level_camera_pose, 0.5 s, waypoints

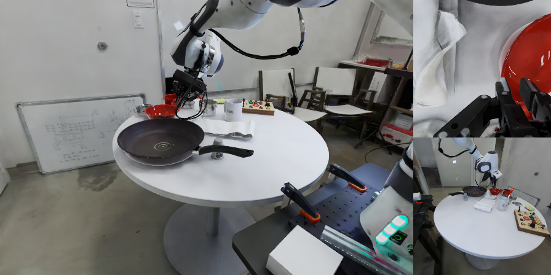R -113 316 933, -40 89 21, -89 -43 12, 20. Camera 417, 1 47 88, 100 -3 0
R472579483460589521411457512020

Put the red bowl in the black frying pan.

R466594486463591519409460514036
